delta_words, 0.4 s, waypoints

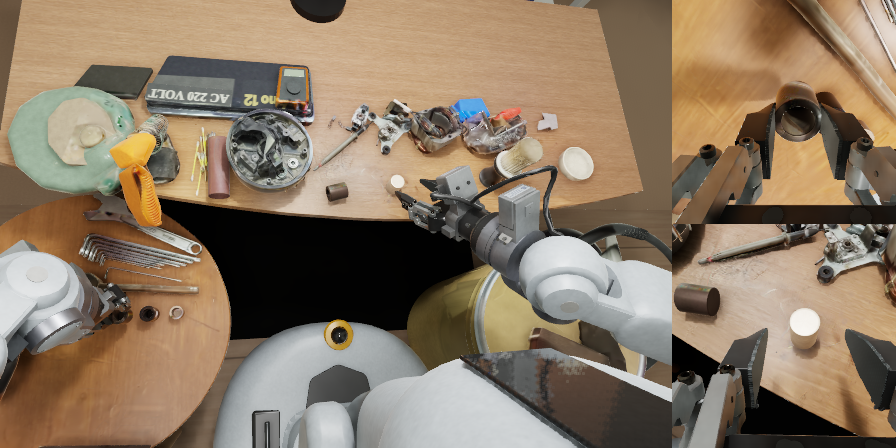R 267 635 246, -34 71 61, 88 2 48, 54. L -229 793 30, 4 100 -2, 72 -2 69, 30. Camera 705, 19 95 26, 98 -20 0

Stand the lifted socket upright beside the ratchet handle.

R right 1 down 4 tipaway 0 open 1 L left 4 down 3 tipaway 0 close 12
